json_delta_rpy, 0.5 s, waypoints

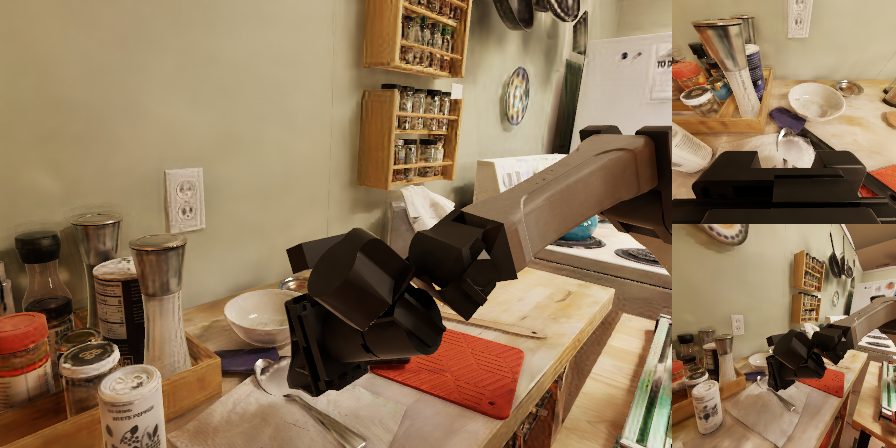R 368 474 48, 88 0 -47, 0 -100 -2, 23. Camera 59 759 336, 66 -71 -23, -73 -68 3

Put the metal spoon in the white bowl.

{"arm": {"position": {"x": 0.6, "y": 0.3, "z": -25.3}, "rotation": {"roll": -0.1, "pitch": 0.5, "yaw": -0.6}, "grip": 0.31}}
